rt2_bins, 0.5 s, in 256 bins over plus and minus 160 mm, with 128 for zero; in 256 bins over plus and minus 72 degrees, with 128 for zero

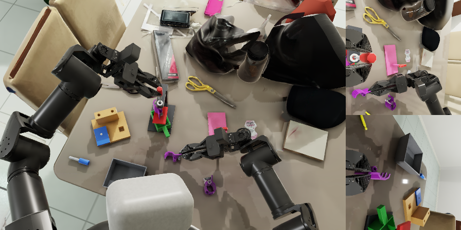R 383 -75 46, -14 88 -45, 99 16 0, 4. L 537 22 268, -5 -76 -65, -100 7 0, 19. Camera 32 -48 1164, 42 2 -91, 7 -100 1

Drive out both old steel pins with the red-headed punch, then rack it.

0 129 128 128 128 127 128 216 128 128 128 128 128 128 255
